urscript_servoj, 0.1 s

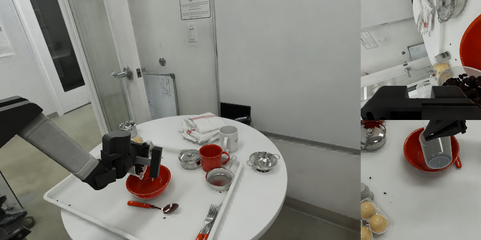R joints -9 142 75 50 -34 95, 575 41 196, 87 43 -24, -32 12 -94, 8. Camera 147 -520 587, 72 54 -44, 54 -83 -13
servoj([-0.1587, 2.4703, 1.3029, 0.8758, -0.5936, 1.6513])
rq_move(227)

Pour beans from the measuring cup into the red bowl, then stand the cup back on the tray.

servoj([-0.2027, 2.5416, 1.3748, 0.9555, -0.7238, 1.8846])
rq_move(255)
